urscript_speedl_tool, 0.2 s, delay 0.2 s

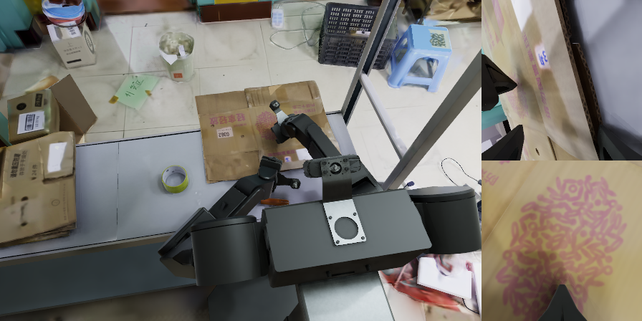R 126 1089 782, -36 82 45, 79 0 62, 0. L 103 1074 623, 23 61 75, -19 79 -58, 56. Camera 1113, 0 86 52, 100 0 0

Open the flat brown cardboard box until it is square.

speedl(in_tool([0.000, 0.000, 0.000, 0.00, 0.00, 0.00]), a=5) # right
rq_move(255) # right
speedl(in_tool([0.000, -0.005, -0.002, 0.00, 0.00, 0.00]), a=5) # left
rq_move(111) # left
